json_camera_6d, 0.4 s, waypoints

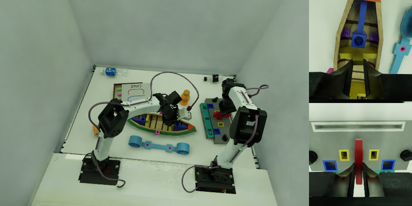R 420 63 989, 39 52 76, 1 82 -57, 14. L 92 119 968, 43 52 74, -5 83 -56, 22. Camera 944, 2 -56 -83
{"right": {"position": [0.420, 0.063, 0.989], "rotation": [0.919, -0.230, -0.321, 0.008, 0.824, -0.567], "gripper": 0.014}, "left": {"position": [0.092, 0.119, 0.968], "rotation": [0.903, -0.200, -0.380, -0.052, 0.827, -0.559], "gripper": 0.022}}

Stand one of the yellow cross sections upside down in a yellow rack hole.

{"right": {"position": [0.420, 0.064, 0.989], "rotation": [0.919, -0.230, -0.321, 0.008, 0.824, -0.567], "gripper": 0.000}, "left": {"position": [0.060, 0.113, 0.968], "rotation": [0.846, -0.513, -0.145, 0.376, 0.767, -0.519], "gripper": 0.000}}
